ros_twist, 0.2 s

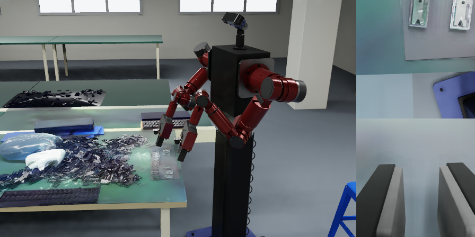R 412 -92 38, 34 -7 -94, -19 -98 0, 14. L 410 237 117, 32 -11 -94, -31 -95 0, 70. Camera 953 1674 855, -33 -88 -34, -94 35 0

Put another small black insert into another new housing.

right_twist: {linear: {x: 0.094, y: -0.204, z: 0.002}, angular: {x: 0.02, y: -0.04, z: 0.67}}
right_gripper: {position: 0.014}
left_twist: {linear: {x: 0.000, y: 0.000, z: 0.000}, angular: {x: 0.00, y: 0.00, z: 0.00}}
left_gripper: {position: 0.070}
